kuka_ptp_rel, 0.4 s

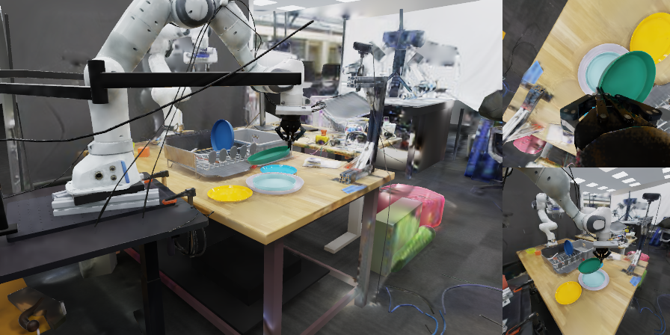R joints -14 38 7 -99 -5 135 -54, 661 -85 168, -1 1 -100, -76 64 1, 3. Camera -220 -1120 476, 53 80 -28, 83 -56 0

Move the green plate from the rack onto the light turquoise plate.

PTP_REL {A1 -2.95, A2 7.34, A3 0.72, A4 8.40, A5 3.14, A6 -5.13, A7 -2.01}
GRIP(0.2)
